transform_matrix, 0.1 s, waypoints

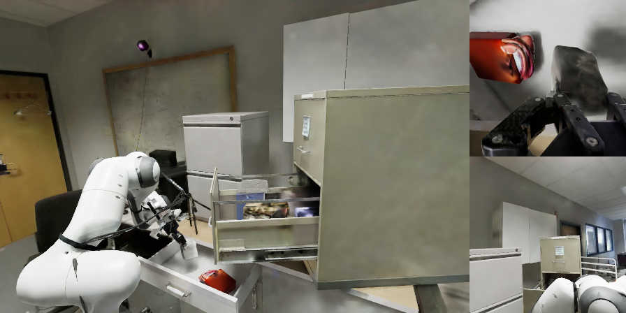R 567 276 5, 21 -47 -86, 39 85 -37, 31. Camera -180 -550 739, 82 53 -22, 54 -84 -4
matrix: -0.899 0.386 0.209 0.567 0.254 0.845 -0.470 0.276 -0.358 -0.369 -0.858 0.005; gripper: 0.031

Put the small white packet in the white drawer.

matrix: -0.902 0.351 0.252 0.570 0.216 0.871 -0.440 0.277 -0.375 -0.342 -0.862 -0.055; gripper: 0.000
